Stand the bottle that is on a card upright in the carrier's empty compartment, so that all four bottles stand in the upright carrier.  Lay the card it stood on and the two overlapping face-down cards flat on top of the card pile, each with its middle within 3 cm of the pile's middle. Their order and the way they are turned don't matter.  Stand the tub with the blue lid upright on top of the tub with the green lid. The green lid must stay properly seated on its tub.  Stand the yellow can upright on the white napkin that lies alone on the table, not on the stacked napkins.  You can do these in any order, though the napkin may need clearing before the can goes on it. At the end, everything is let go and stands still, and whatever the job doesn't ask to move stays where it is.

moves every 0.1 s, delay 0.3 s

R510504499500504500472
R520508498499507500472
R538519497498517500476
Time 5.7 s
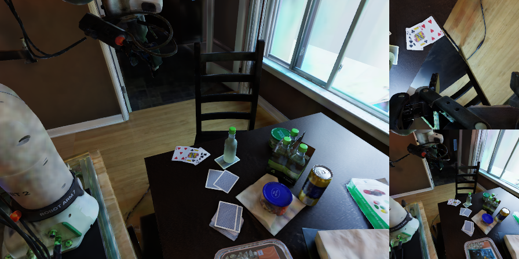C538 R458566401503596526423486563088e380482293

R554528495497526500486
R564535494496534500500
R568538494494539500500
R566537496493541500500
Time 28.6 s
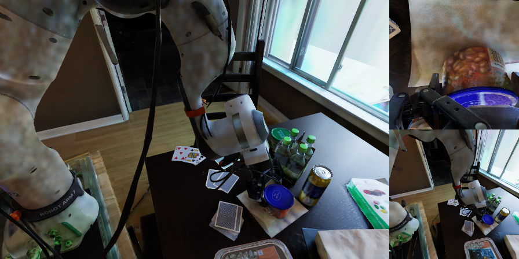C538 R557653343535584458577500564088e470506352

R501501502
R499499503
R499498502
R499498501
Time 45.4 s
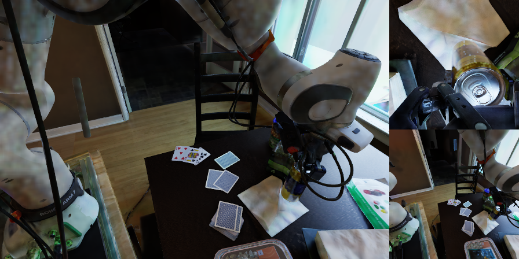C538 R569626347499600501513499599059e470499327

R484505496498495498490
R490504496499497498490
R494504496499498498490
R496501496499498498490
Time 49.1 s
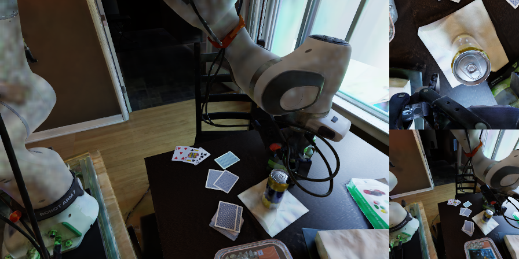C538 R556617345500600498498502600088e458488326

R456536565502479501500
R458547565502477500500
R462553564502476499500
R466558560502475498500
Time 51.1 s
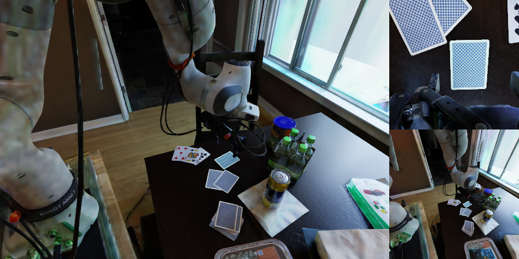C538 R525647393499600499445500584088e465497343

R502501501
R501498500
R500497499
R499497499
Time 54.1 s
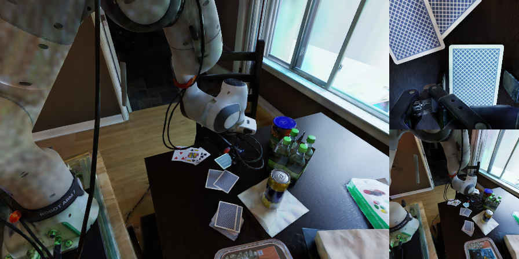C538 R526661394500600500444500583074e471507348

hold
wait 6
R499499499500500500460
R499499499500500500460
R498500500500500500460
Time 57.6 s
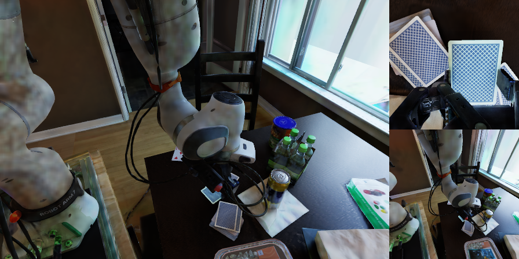C538 R512650348497600499439499579059e459489326

R515521485501496497490
R514521497501497498490
R516518501501497498490
R519510502501497497490
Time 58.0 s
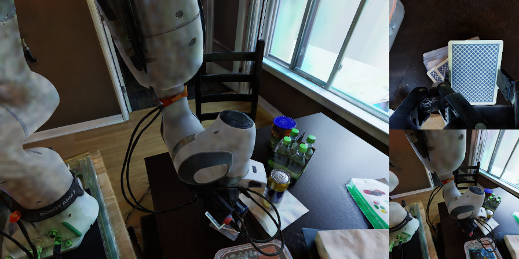C538 R514652332498600499437499578059e460489320

R520503501500497496490
R519498500500497496490
R518496500500497497490
R518496500500497497490
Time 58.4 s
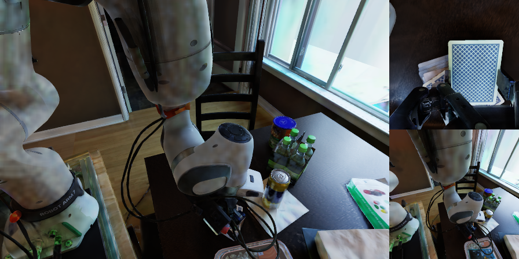C538 R513658331497600500437498578059e465493319

R518496500500497497490
R515497500500498497490
R510498500
R504499500
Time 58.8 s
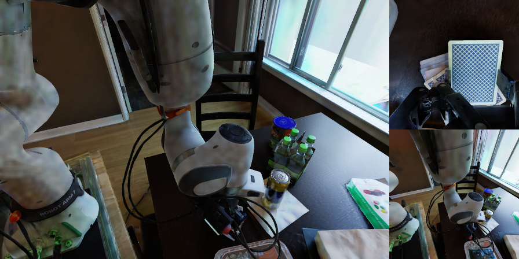C538 R515658331498600500436499577059e465494319

hold
hold
hold
R499500500500500500515
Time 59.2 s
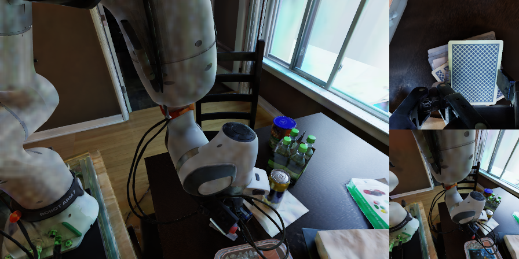C538 R518657331500600500435500576059e466494319

R499499500500500500515
R499489500500500500515
R499478500500500500508
R500468510500498501500
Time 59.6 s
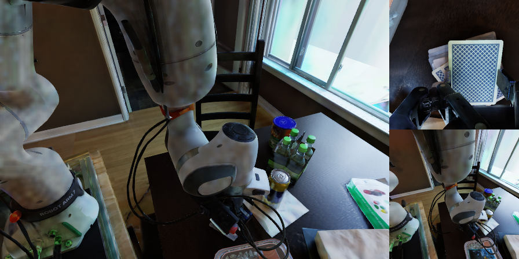C538 R518657331500600500435500576063e466494319

R500458520500497501500
R498461543500494502500
R498466561500491503500
R497478571500489504500
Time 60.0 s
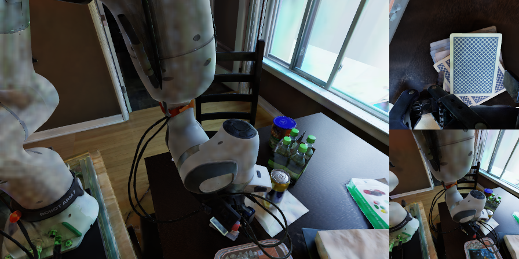C538 R520654333502600500434501575074e464493320

R498488575499489504500
R500497565499492504500
R502505555499495504500
R502512537499498504500
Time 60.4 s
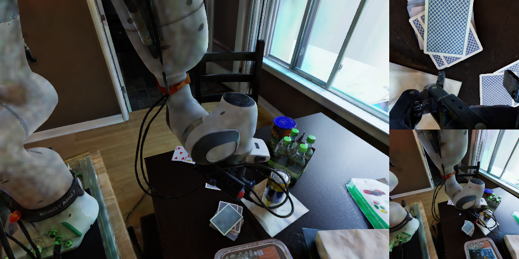C538 R521647350502600501425501566074e460489324

R502517522499500504500
R501514510499502504500
R501509502499503503500
R501503499499503502500
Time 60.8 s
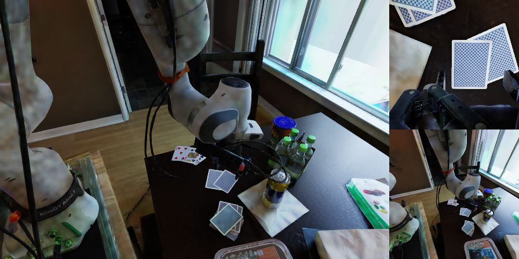C538 R522647367501600501419500559074e462491331

R500500499499503502500
R500498499499503502500
R499498499499503502500
R499498499499502502500
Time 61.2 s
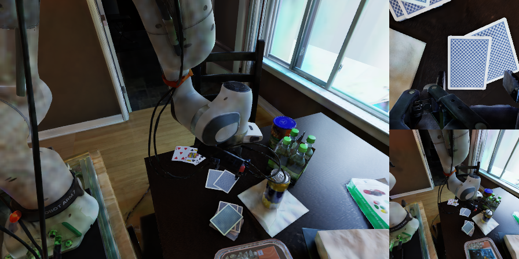C538 R522650369500600502419499559074e464494332

R498499500
R498499501
R498499501
R498499502
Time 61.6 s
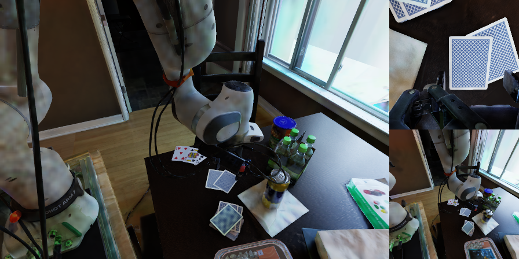C538 R522650368499600501420499560074e464494332

R499499502
hold
hold
hold
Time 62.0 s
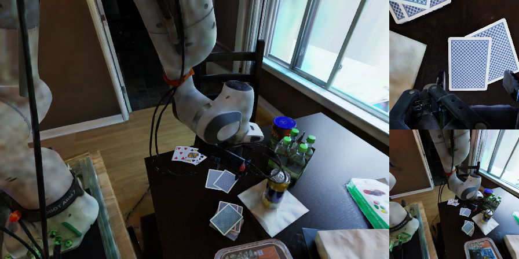C538 R522650368499600501420498560074e464494332

hold
hold
hold
hold
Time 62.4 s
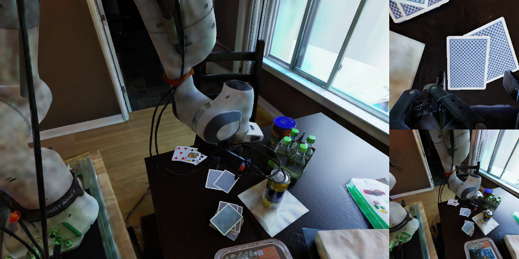C538 R522650369498600501420498561074e464494332

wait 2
R499508499
R499517498
R499526498
R501532498
R504530499
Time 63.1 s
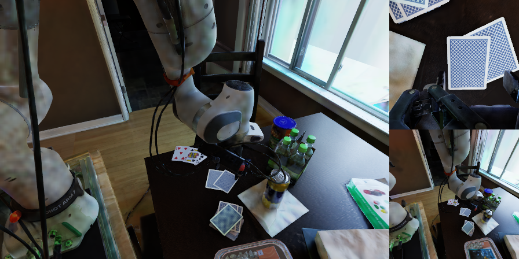C538 R522650369498600501421498561074e465494332

R507527501
R508521502500499497500
R508517502500499496500
R508513502500499496500
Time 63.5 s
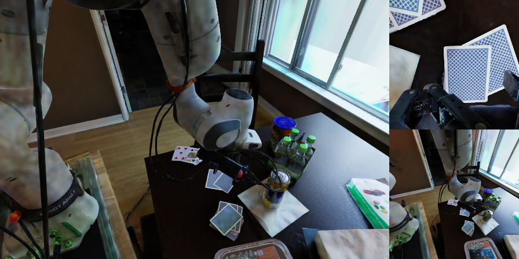C538 R520656367495600501421496562074e468497333

R507510502499499496500
R506508502499499496500
R506506502499499496500
R506506501500499496500
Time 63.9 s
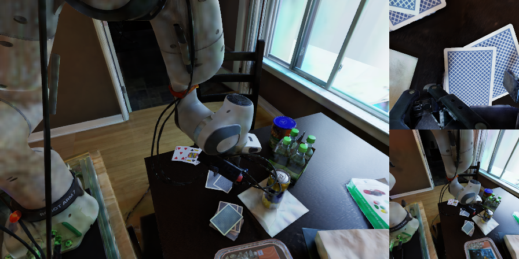C538 R520660368495600501421495562074e470500334

R506506501500499496500
R504506500
R502505501
R501502501
